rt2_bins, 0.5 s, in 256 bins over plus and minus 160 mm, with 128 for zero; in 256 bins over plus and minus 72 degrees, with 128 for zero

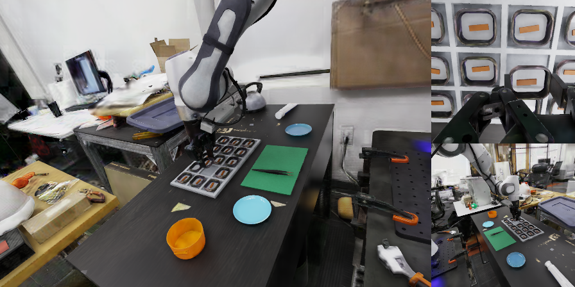R 654 40 52, 2 -2 -100, 2 100 -2, 48. Camera 225 530 450, 54 -70 -47, -84 -50 -22

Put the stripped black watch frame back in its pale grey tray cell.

0 127 128 113 128 128 128 231
